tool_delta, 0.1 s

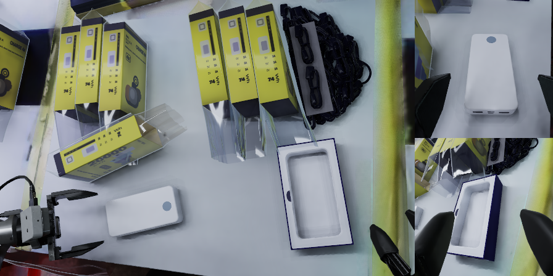R 94 588 2, -49 38 79, 82 51 26, 59. L -385 633 11, 88 44 19, 21 0 -98, 81. Camera 717, -26 94 22, 96 27 0

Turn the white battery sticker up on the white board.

R500500500500500500501 L502498499500501500501
